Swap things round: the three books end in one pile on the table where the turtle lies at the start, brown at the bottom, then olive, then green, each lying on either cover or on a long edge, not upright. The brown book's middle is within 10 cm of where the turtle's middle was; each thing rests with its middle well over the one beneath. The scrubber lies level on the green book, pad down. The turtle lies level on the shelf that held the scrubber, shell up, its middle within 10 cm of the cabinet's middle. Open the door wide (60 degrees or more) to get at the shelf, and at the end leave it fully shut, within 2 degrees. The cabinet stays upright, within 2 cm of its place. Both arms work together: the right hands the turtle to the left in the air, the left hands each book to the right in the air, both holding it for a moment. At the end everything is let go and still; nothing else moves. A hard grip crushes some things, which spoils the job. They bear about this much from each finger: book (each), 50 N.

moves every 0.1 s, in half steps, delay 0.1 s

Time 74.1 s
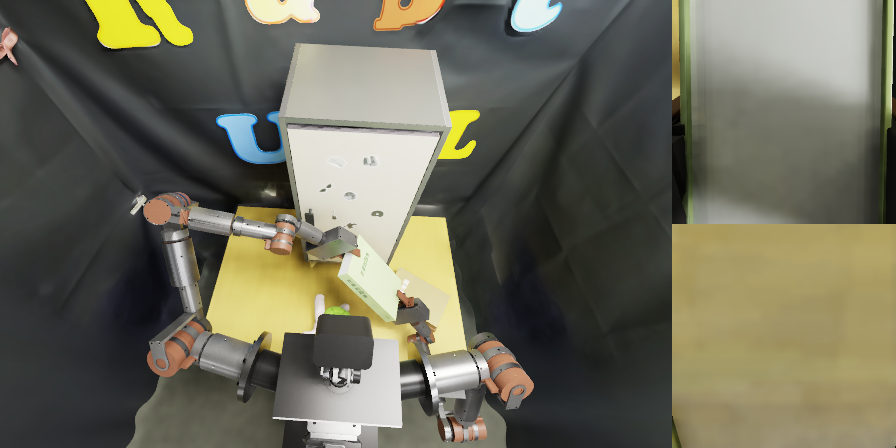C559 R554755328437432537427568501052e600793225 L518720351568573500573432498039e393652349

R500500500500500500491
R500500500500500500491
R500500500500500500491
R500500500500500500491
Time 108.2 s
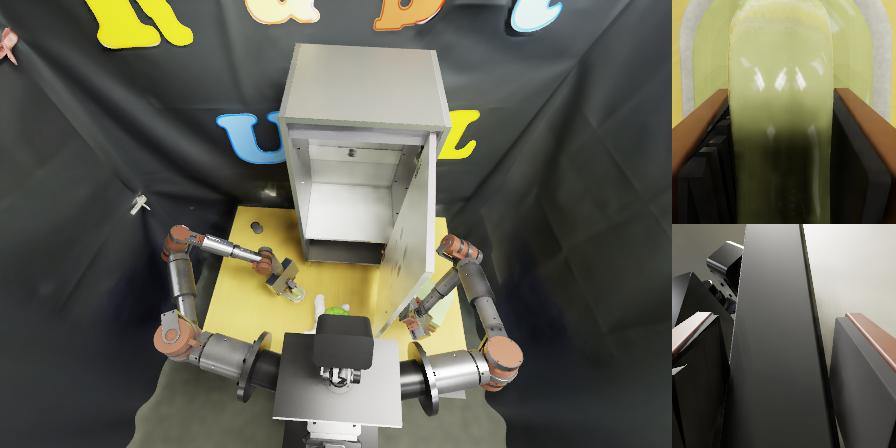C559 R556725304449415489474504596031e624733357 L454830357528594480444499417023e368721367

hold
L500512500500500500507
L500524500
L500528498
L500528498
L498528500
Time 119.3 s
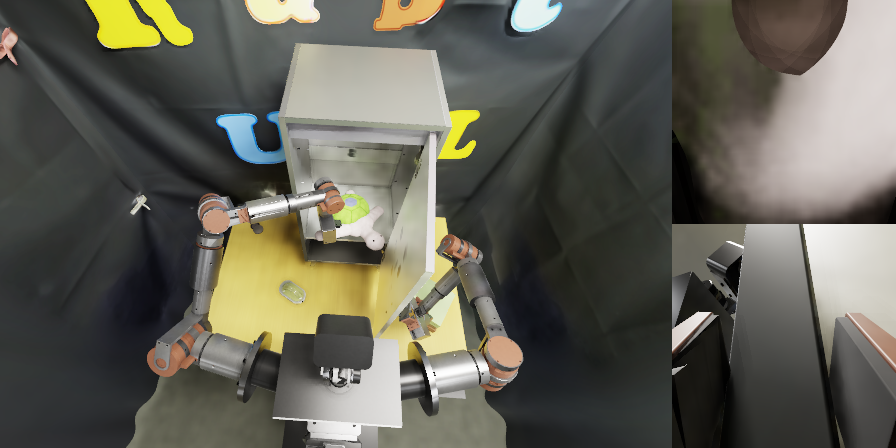C559 R556725304449415489474504596031e624733357 L498741385503600499528498404038e430656345

L539540584504464496490e561560516
L532534572504470496490e553556513
L526528557504476496490e541546510
L516522539504482498490e528534504
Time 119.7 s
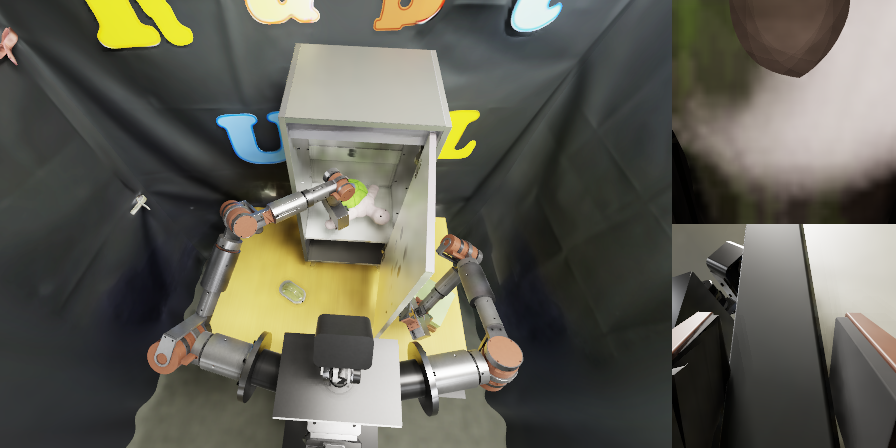C559 R556725304449415489474504596031e624733357 L505748401507600503550499413037e441666348

L509512521504490498490e516518501
L502504508e504506502
hold
hold
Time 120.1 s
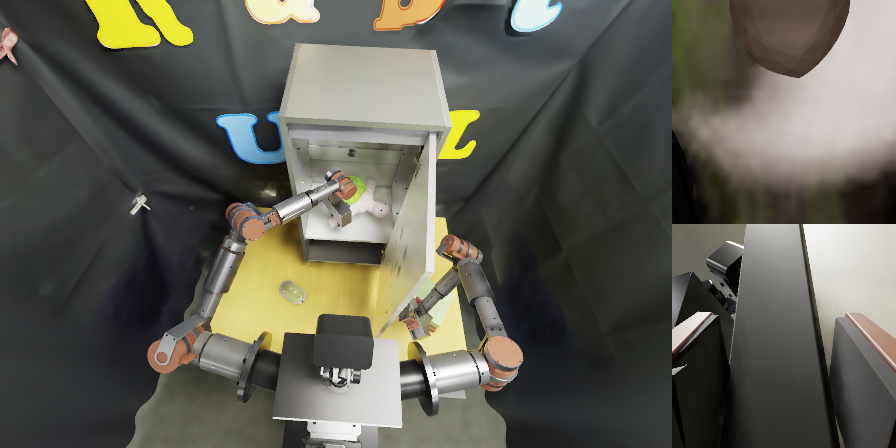C559 R556725304449415489474503596031e624733357 L506749403507600504553500415037e444670349

hold
hold
L500512500500500500507
L500524500
L500530498
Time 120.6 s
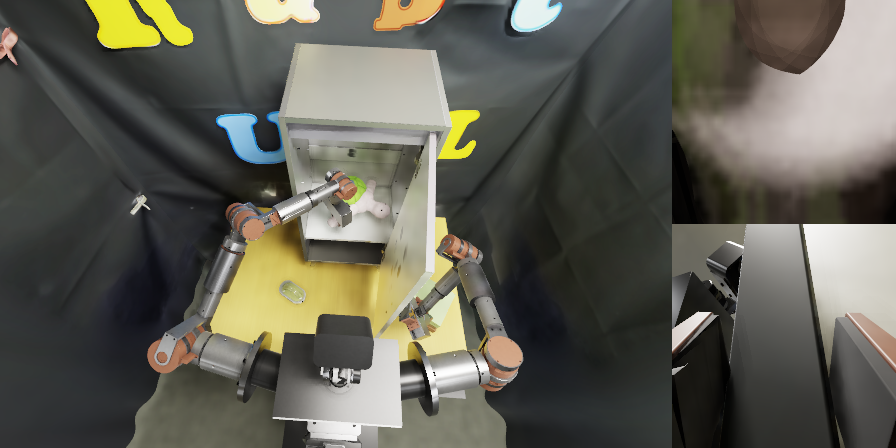C559 R556725304449415489474503596031e624733357 L506752403507600505553500415038e443671350

L500528500e485524523
L500528500e482526525
L504528496
L500520498
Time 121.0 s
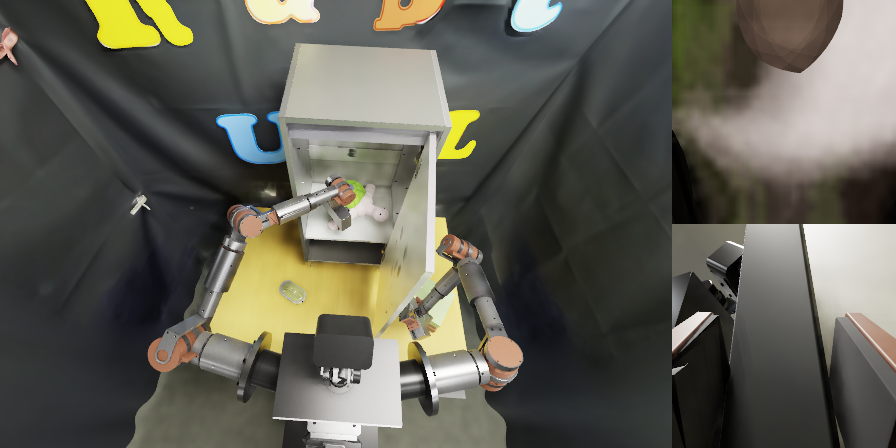C559 R556725304449415489474503596031e624733357 L506758403507600504553500415038e441673353

L498508500498500500517
L500502500500500500517
L500500500500500500505
hold
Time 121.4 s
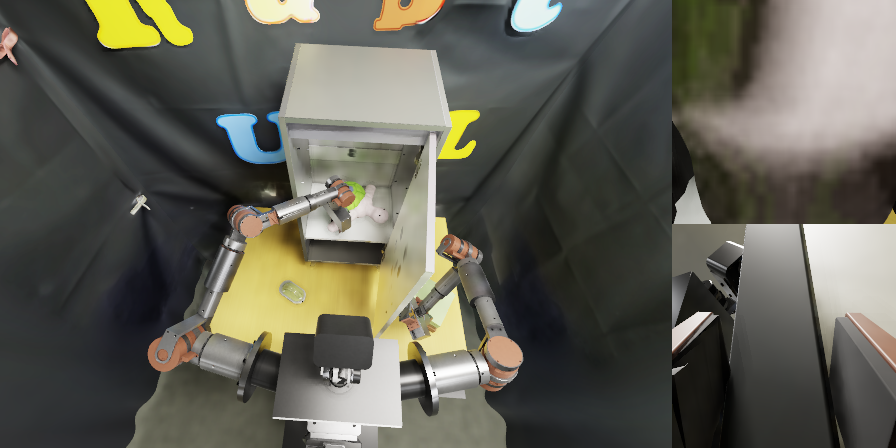C559 R556725304449415489474503596031e624733357 L506759403507600504554500416055e441674353

hold
hold
L500488500500502500518
L498476500500502500518
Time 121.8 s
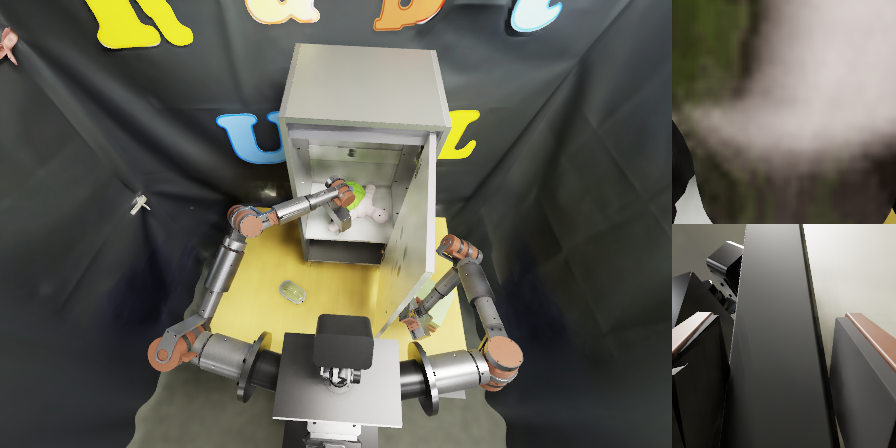C559 R556725304449415489474503596031e624733357 L506758403507600504553500415068e441674353

L498472500
L498472498
L500476498
L500478500e494500504
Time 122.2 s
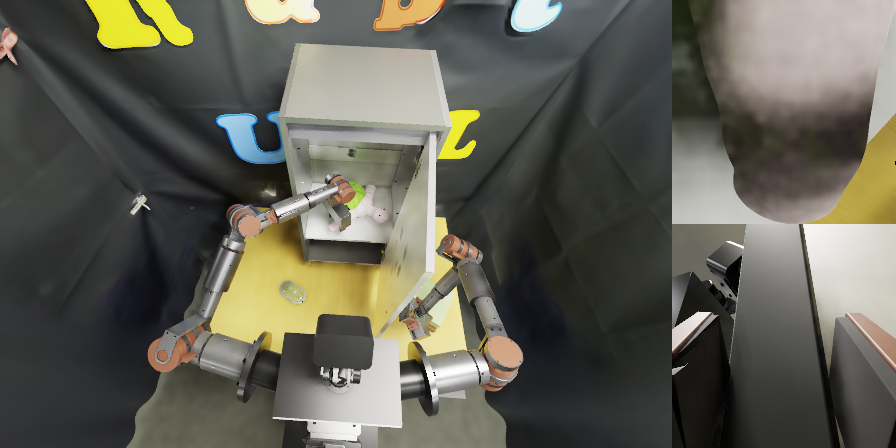C559 R556725304449415489474503596031e624733357 L505753403507600504553500415072e441672352

L498474500e492500504
L498472498
L500472498
L500476500
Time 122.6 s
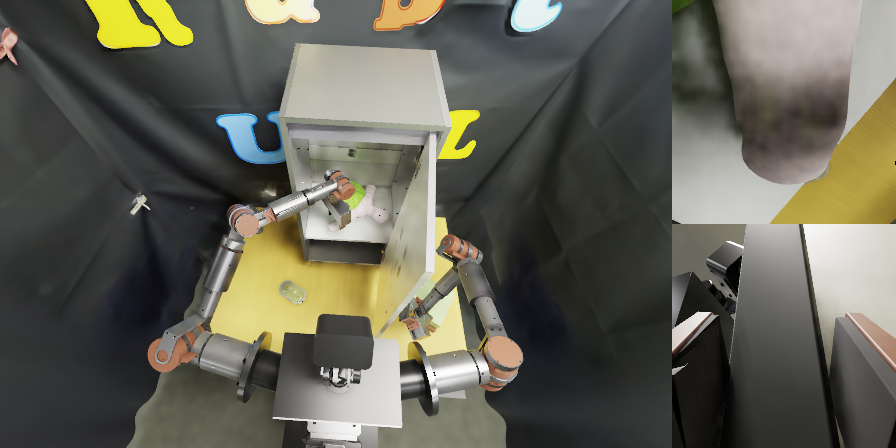C559 R556725304449415489474503596031e624733357 L505747403507600504553500415072e440671352

L500490500
hold
hold
hold
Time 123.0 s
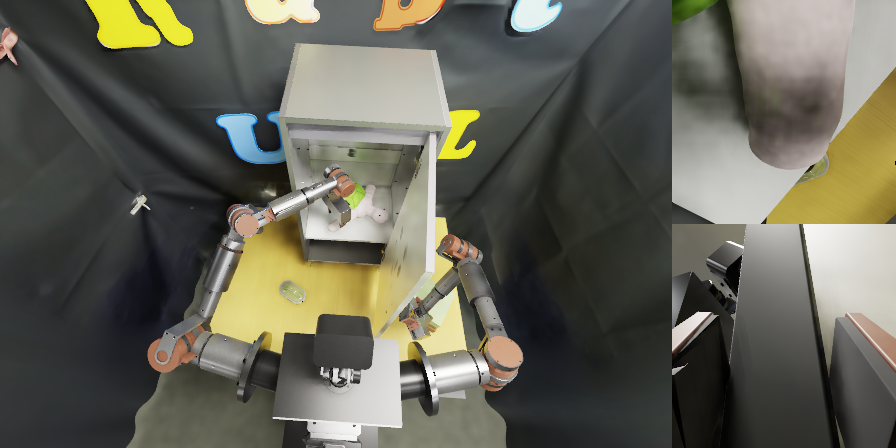C559 R556725304449415489474503596031e624733357 L505745403507600504553500415072e439670352

L498498494498498500500e498500500
L494498474494498502500e490496503
L491496448488496503500e480492505
L487492423482496503500e468488508
L480482403478498505500e461486510
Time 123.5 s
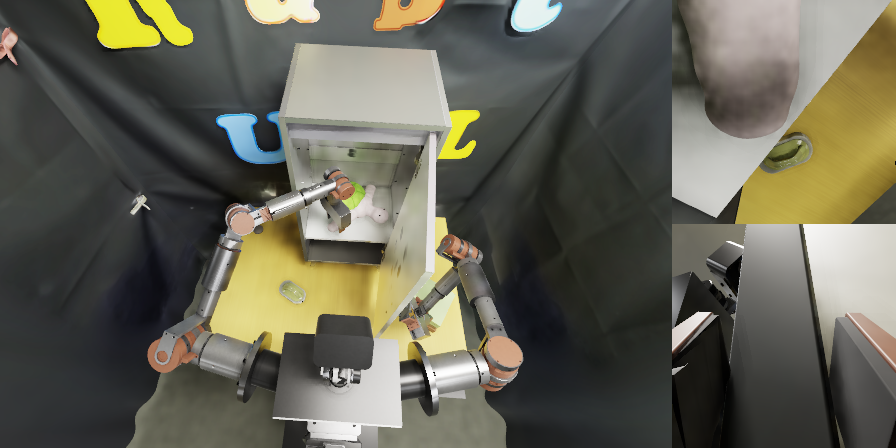C559 R556725304449415489474503596031e624733357 L503745392505600496556493417072e435669353

L471470390478498507500e455484511
L461458384483498509500e445482511
L449446381487502511500e439484512
L435434384493504512500e434486510
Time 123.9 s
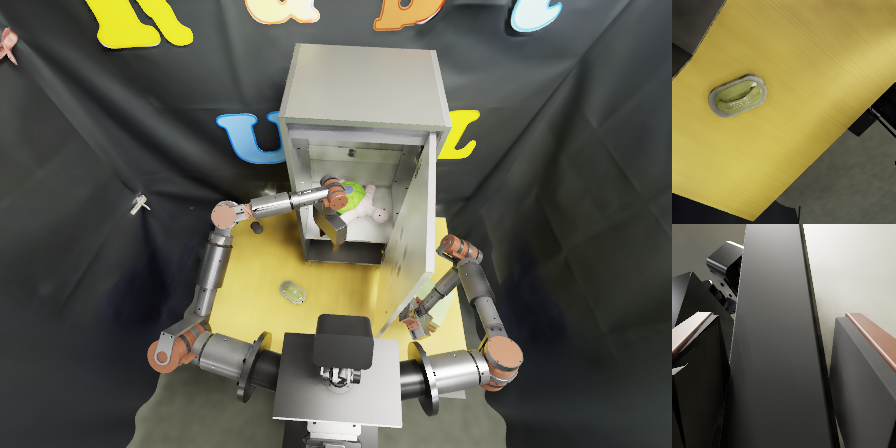C559 R556725304449415489474503596031e624733357 L496738370499599483558487419072e425666355

L421428395501504512500e429486510
L412426409508506507500e424488509
L405430426518506505500e422492507
L404434444526502500500e426494505
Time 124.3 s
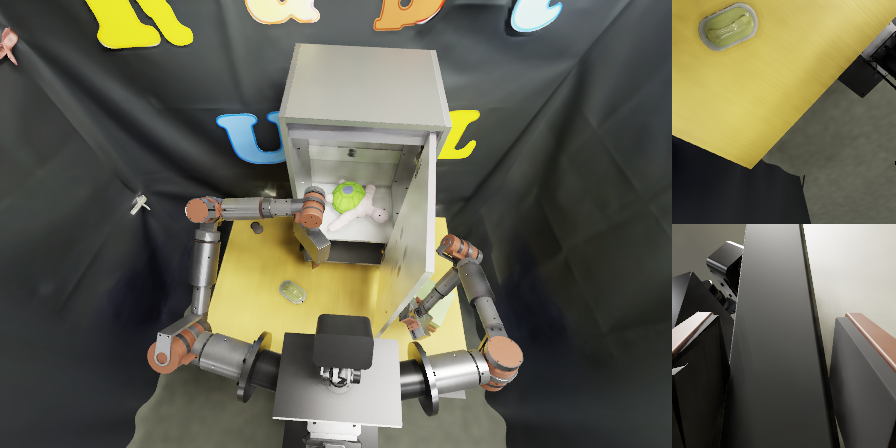C559 R556725304449415489474503596031e624733357 L478723348490598486557494418072e410663357

L403442462532498496500e428498502
L404448478538496494500e432502502
L415456489537496490500e440502500
L426460499535494486500e444504499
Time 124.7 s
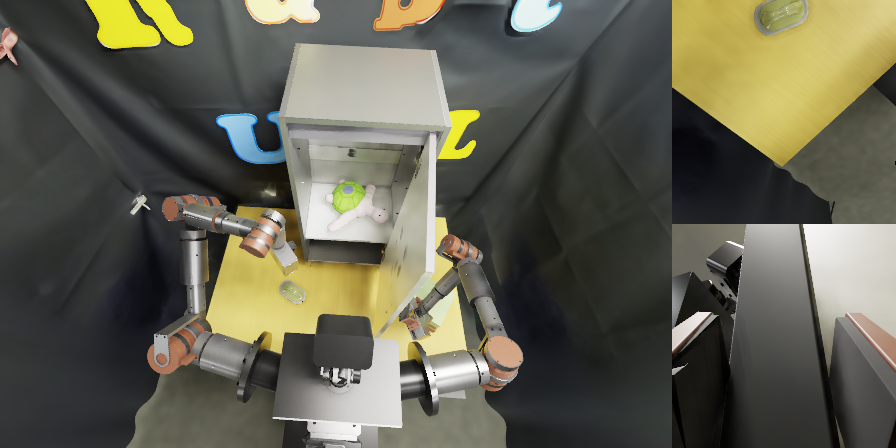C559 R556725304449415489474503596031e624733357 L457711341492599511559514420072e395663358

L438468502533494486500e454506499
L452476505527494486500e464504498
L466482506519494489500e474504500
L480488503512496493500e484502499
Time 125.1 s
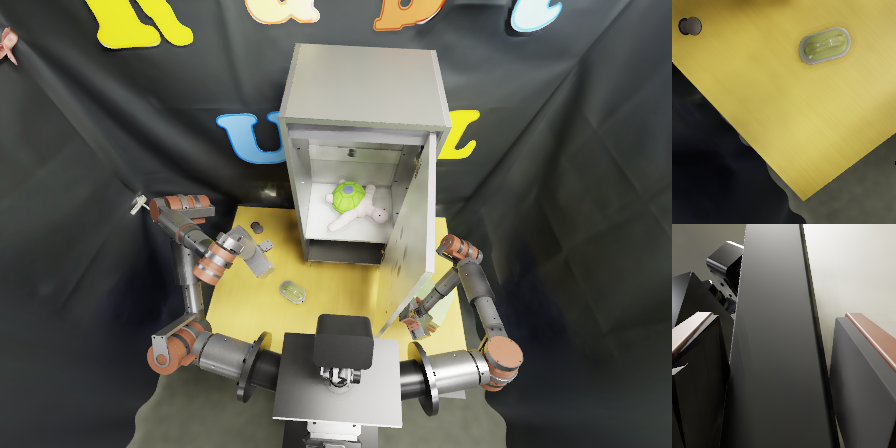C559 R556725304449415489474503596031e624733357 L443704342500594534565526429072e386663358

L494496500e494500500
hold
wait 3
R490502501502506502500e498506498
R460504504504518500500e494522494
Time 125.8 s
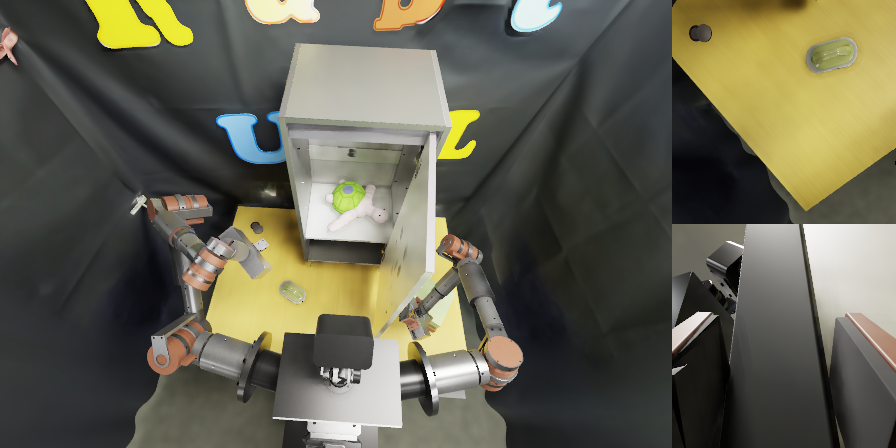C559 R555725304449415489475503597031e623735357 L443703342501593536566526430072e384664357

R423504515506532498500e487540491
R389504527506544496500e481558483
R368502540504554492500e475572478
R357498559501560486500e472580470
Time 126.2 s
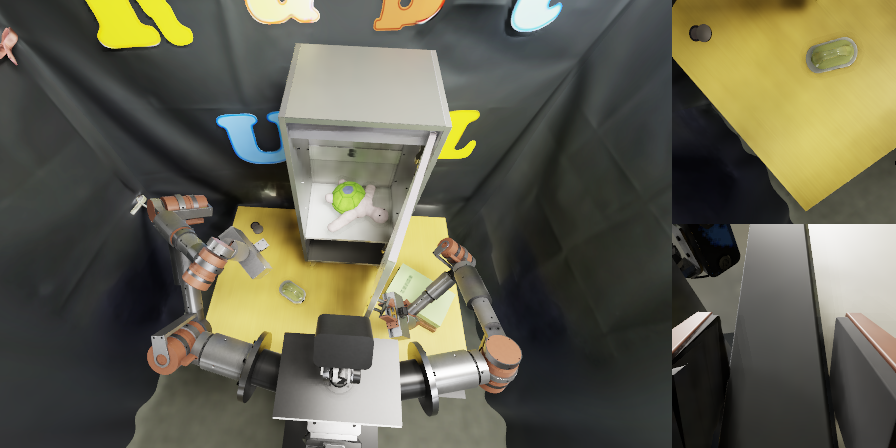C559 R533725309445417502503501600031e619745353 L443703342501593536566526430072e384664357

R360494577497560484500e470580464
R367496592493556480500e467580460
R388498595491548479500e471572458
R410498596489542479500e473564460
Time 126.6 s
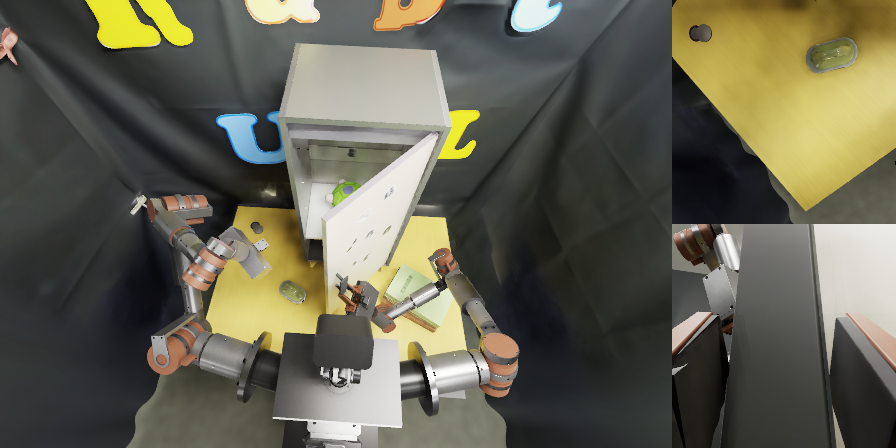C559 R504725329439427531543501590031e613760346 L443703342501593536566526430072e384664357

R433500586487532483500e476552463
R454504567489522487500e482538471
R474502540495514490500e489522483
R491502515500506496500e496508492
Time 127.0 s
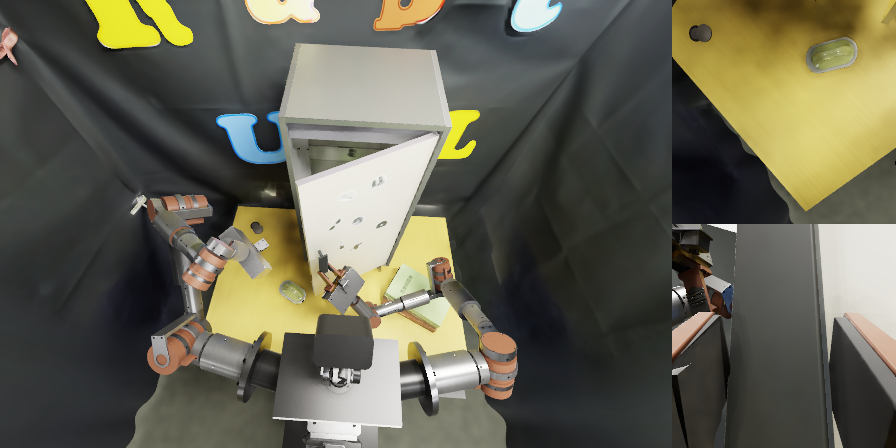C559 R493725343438437546559501581030e609769340 L443703342501593536566526430072e384664357

hold
hold
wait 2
R495500510502504500500e494502498
R482500537504514502500e474502496
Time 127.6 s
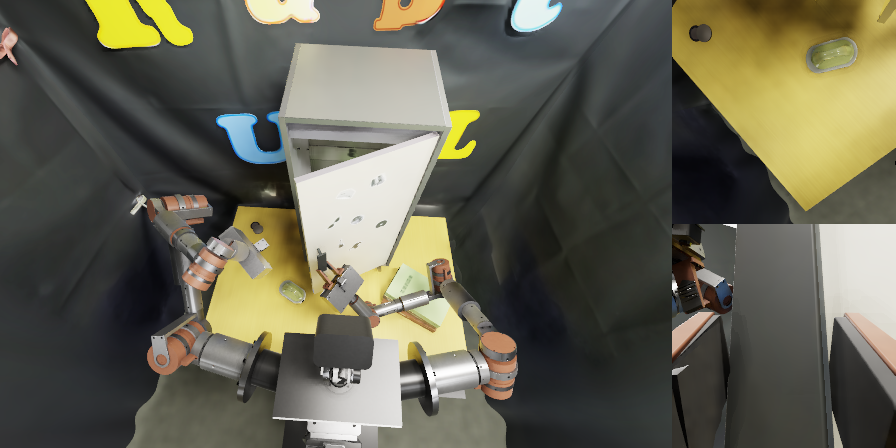C559 R492725344438437547560501580030e607769339 L443703342501593536566526430072e384664357

R470500568506526502500e447502493
R465498588506536504500e431500490
R464494598506540504500e421498485
R468496596506542502500e421496483
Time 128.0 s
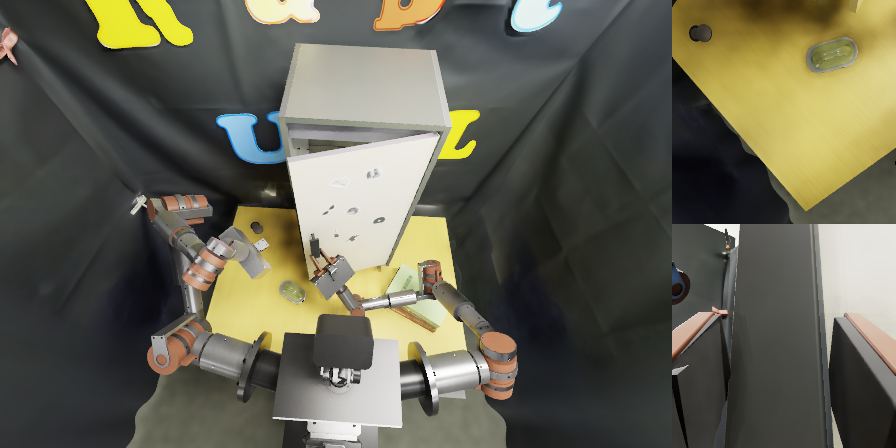C559 R485725362452433557576501565030e595769337 L443703342501593536566526430072e384664357

R479496581504538502500e427494482
R486498563502530500500e445494483
R492498535502518498500e465496490
R497500512502508498500e488498495
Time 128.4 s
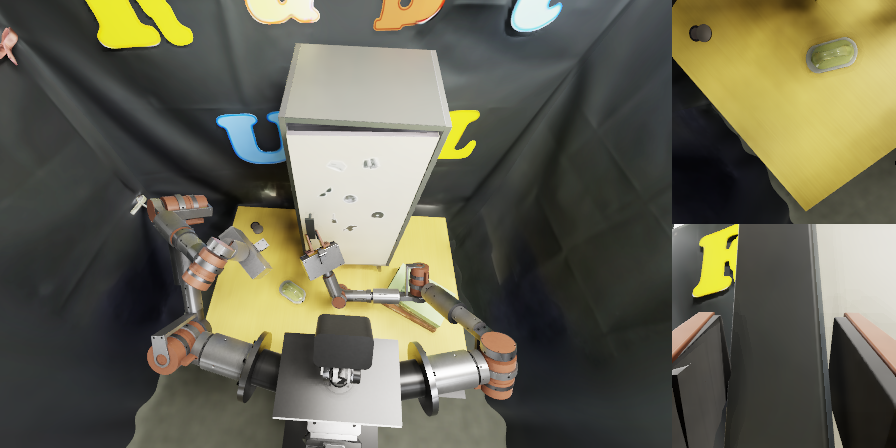C559 R482725377466432565588502547030e584769334 L443703342501593536566526430072e384664357

hold
hold
hold
hold
R500500500500502498540
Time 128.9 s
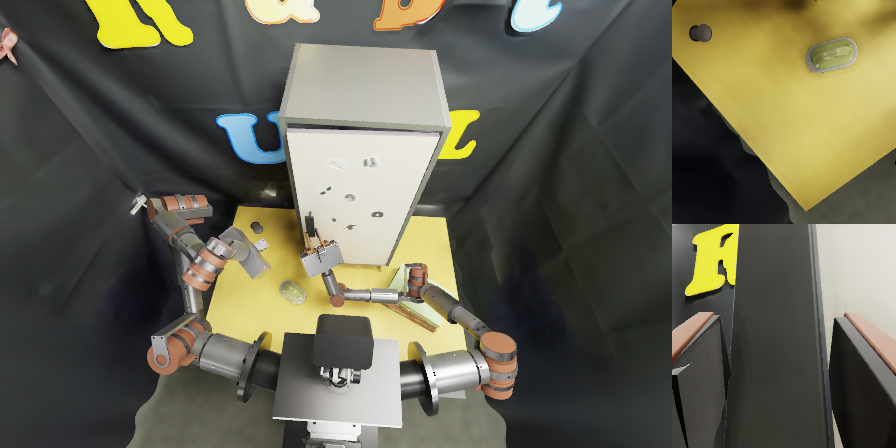C559 R482725377467432565588502547030e583769334 L443703342501593536566526430072e384664357

R500500500500502498540
R500500500498500502523
hold
hold
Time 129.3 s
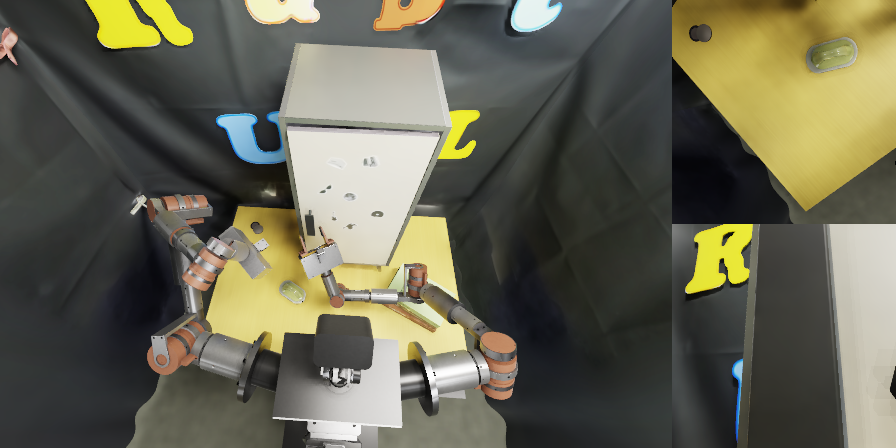C559 R481725376467432565589500545072e582769334 L443703342501593536566526430072e384664357

hold
hold
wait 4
R502502500502496498500e510502503
R504508496504486496500e533508508
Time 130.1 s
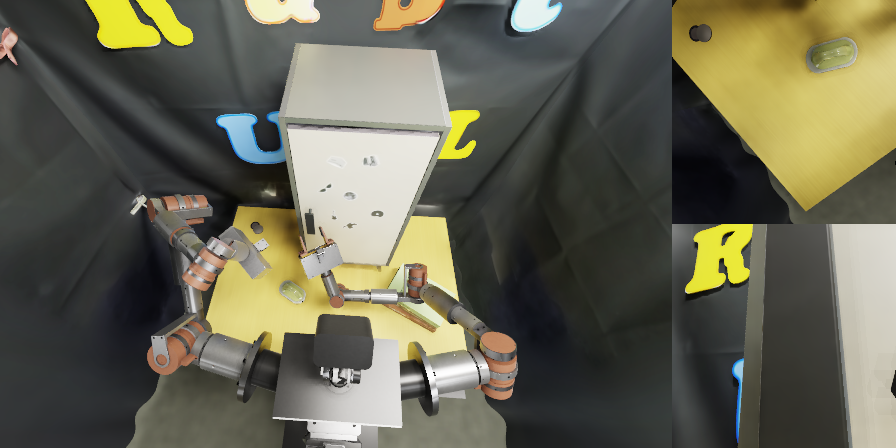C559 R481725376466432565589500546072e584769334 L443703342501593536566526430072e384664357

R509518489506476494500e559514510
R517530485507468488500e585518511
R525542478507466482500e605520508
R530556470507464476500e616516503
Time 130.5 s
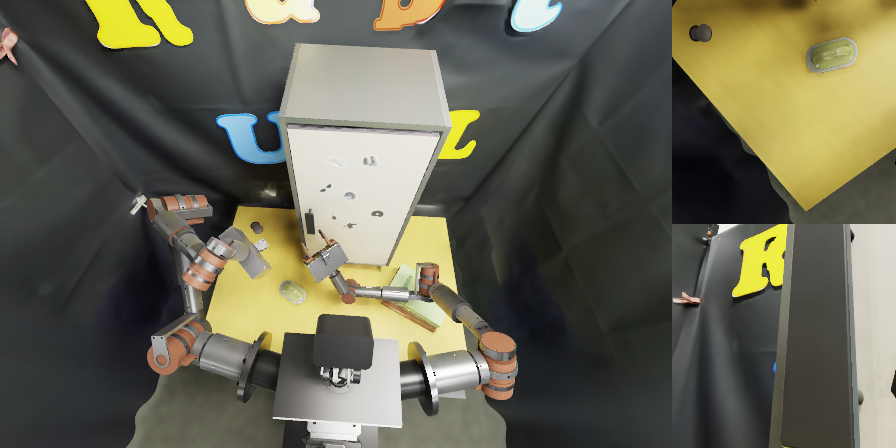C559 R483730372446433551574490566072e601772335 L443703342501593536566526430072e384664357

R538570470504466472500e624510498
R544580469502470466500e624502492
R545580475500476466500e613498487
R545574481498484470500e593494484
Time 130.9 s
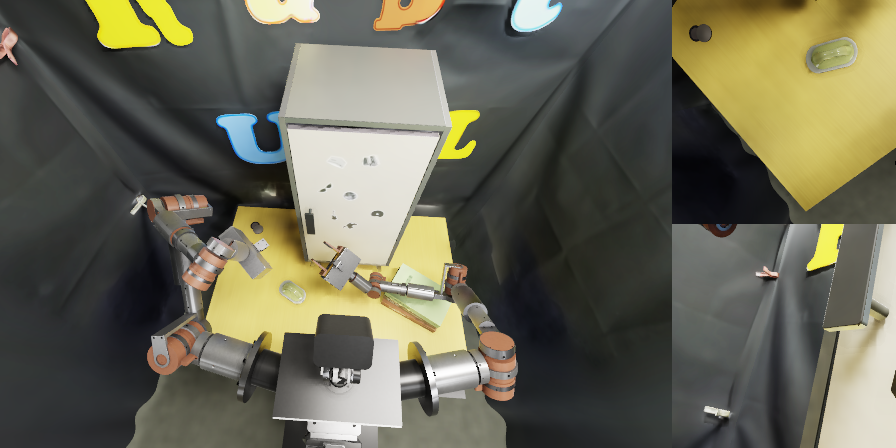C559 R490745365423446535554475581072e622774335 L443703342501593536566526430072e384664357

R539560488499492476500e571492488
R524536495499496484500e542494491
R510512499e516498497
hold
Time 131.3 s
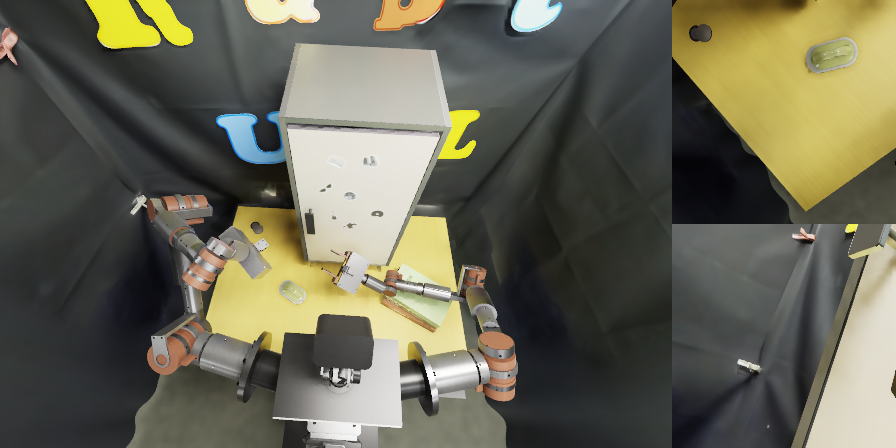C559 R496755362414460530544468584072e636772333 L443703342501593536566526430072e384664357

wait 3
R496504498e496502500
R481516491496496496500e490506499
R463532480491490491500e482510497
R448550473489488485500e472516494
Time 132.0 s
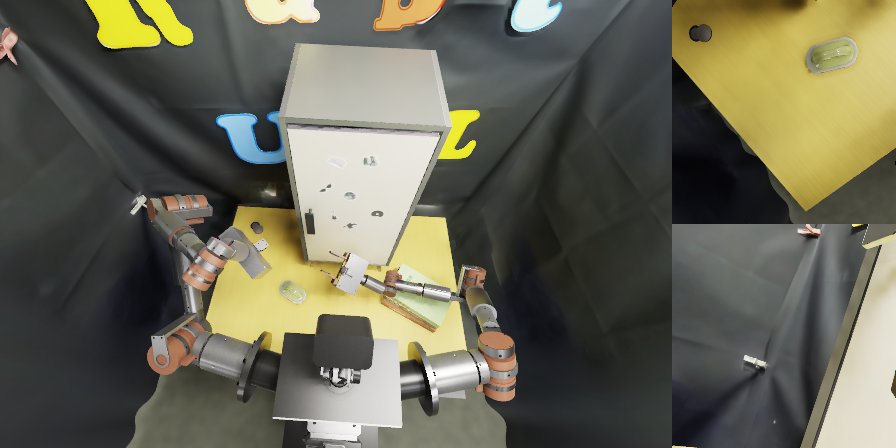C559 R493759360411464528539469587072e634774332 L443703342501593536566526430072e384664357

R438564470487490481500e463520490
R430576466485490477500e457524489
R428584466480490473500e451526485
R430590470478494471500e447526483
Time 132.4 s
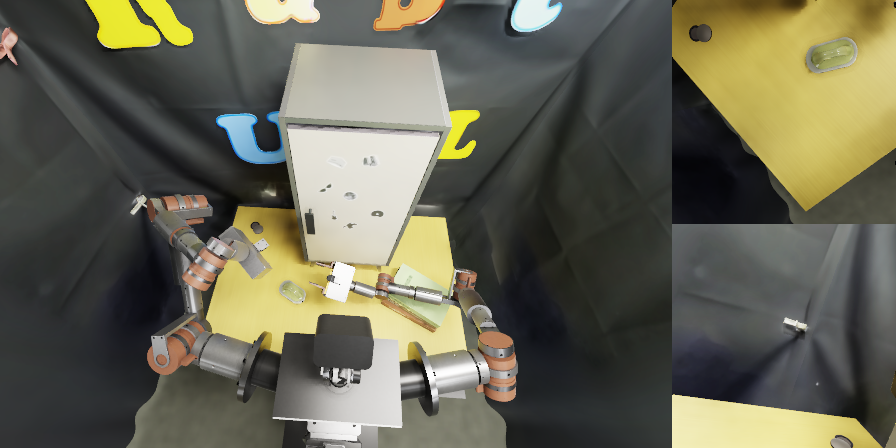C559 R478776353404485524527474593072e625778330 L443703342501593536566526430072e384664357

R432600472478498467500e443526479
R436602476476502467500e438526476
R445598485474508468500e436526474
R455594491474514468500e436522472
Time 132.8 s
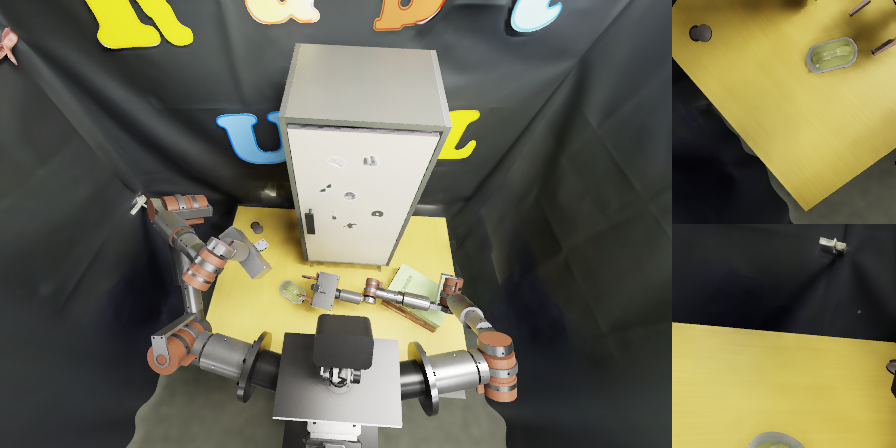C559 R465799349404515526524486596072e613783325 L443703342501593536566526430072e384664357

R468586498476518469500e438518472
R478580503478520471500e442516469
R486570505478522475500e444514469
R494558506481526477500e448510471
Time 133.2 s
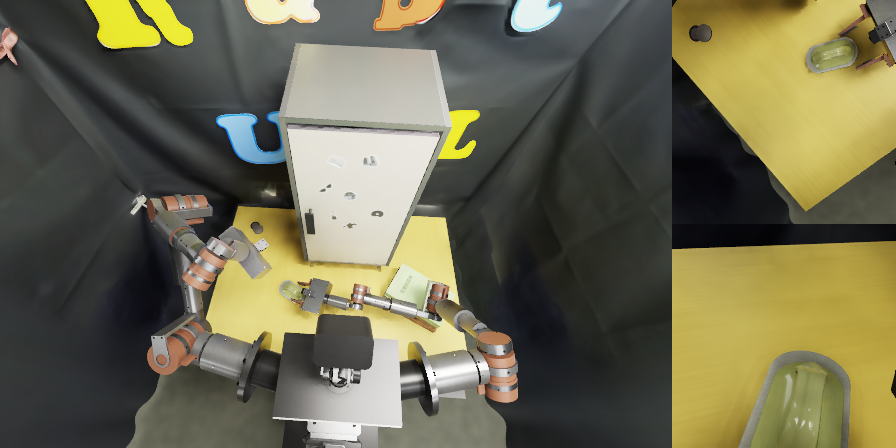C559 R460817350416541535537496593072e600787319 L443703342501593536566526430072e384664357

R502548508483526481500e454508475
R502534508487522485500e460506476
R506528506489518487500e469504482
R506518504492514493500e477502487
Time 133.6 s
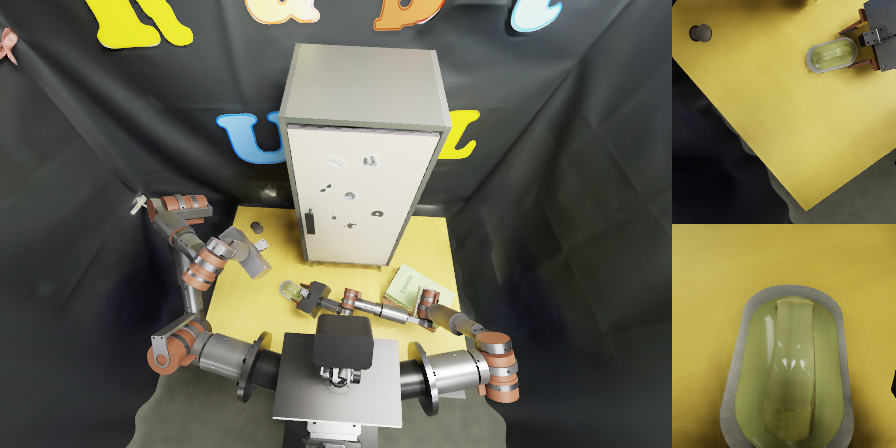C559 R462826352429555544552500585072e592788314 L443703342501593536566526430072e384664357

R502508502496508496500e487502491
Re494500496
hold
hold
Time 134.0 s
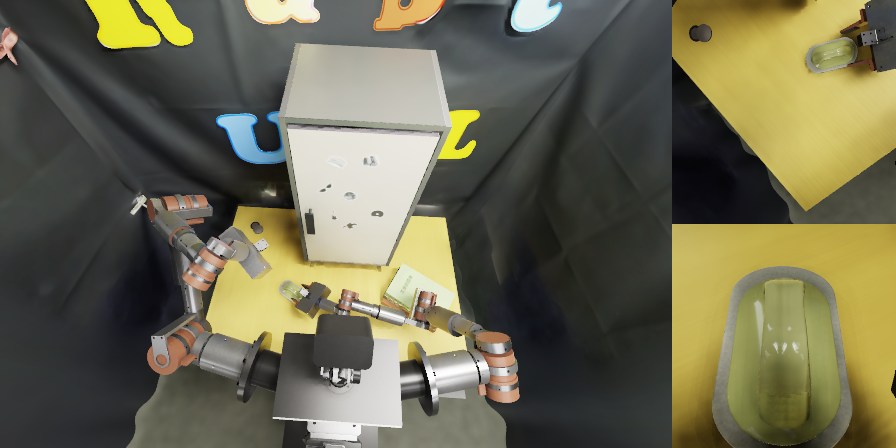C559 R462827353432557545555501583072e589789313 L443703342501593536566526430072e384664357

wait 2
R492508504500500500494
R485516511500500500494
R483516511500500500488
R483516513500500500488
R483516513500500500488
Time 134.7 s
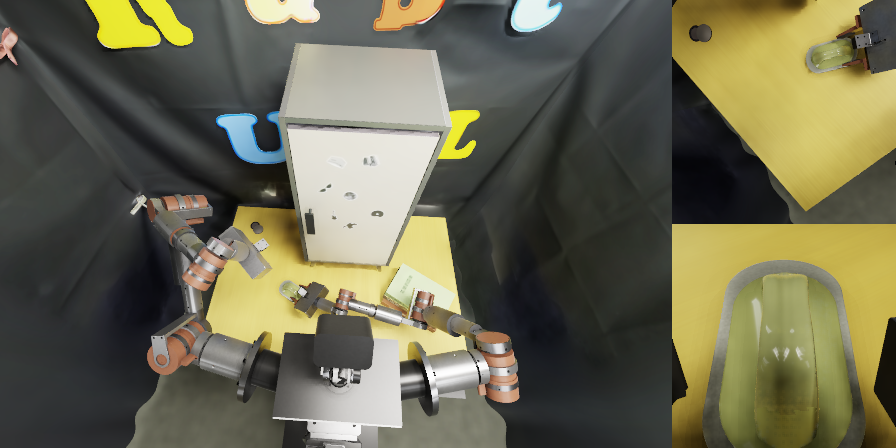C559 R459832355432558545556501583057e586788313 L443703342501593536566526430072e384664357

R487512509500500500491
R487512509
R483514511
R481514511
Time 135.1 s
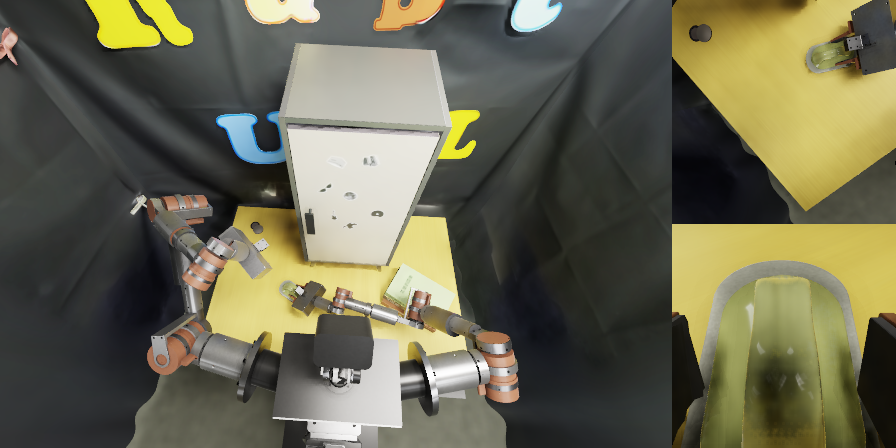C559 R456835357432558545556501583050e582786313 L443703342501593536566526430072e384664357

R483514511
R485512511
R487512509
R490508505
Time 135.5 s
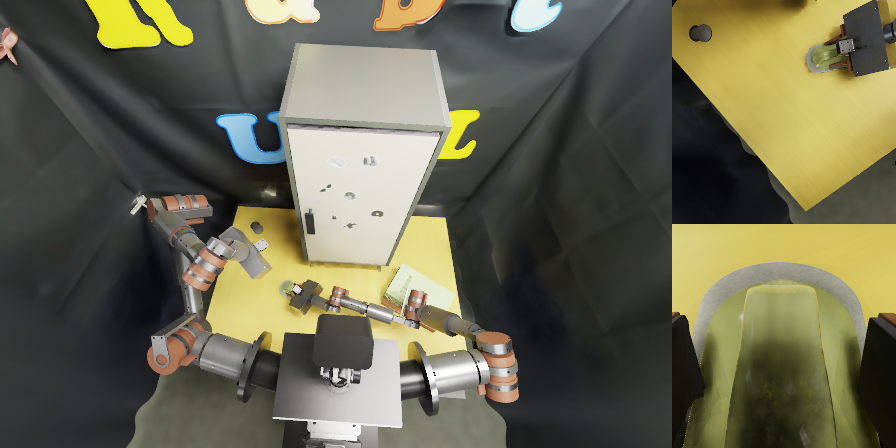C559 R452837359431557545555501583049e579785313 L443703342501593536566526430072e384664357

R496502502500500500494
R500500500500500500494
R500500500500500500488
R500500500500500500488
